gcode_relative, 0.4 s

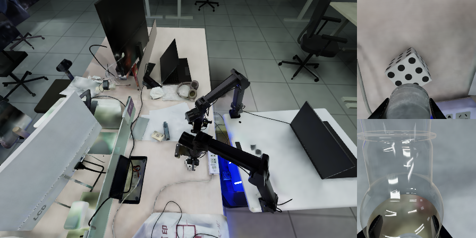R 300 -194 42, -2 -6 -100, 96 -28 0, 54. L 372 61 126, 9 -6 -99, -22 -97 4, 41. Camera 469 355 945, -4 -56 -83, -100 6 0

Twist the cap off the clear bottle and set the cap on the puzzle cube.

T1 G91 G1 X0.2 Y0.2 Z0.0 A0.0 B0.0 C0.0 S13.0
T2 G91 G1 X0.0 Y-0.2 Z0.6 A0.0 B0.0 C-0.2 S0.4
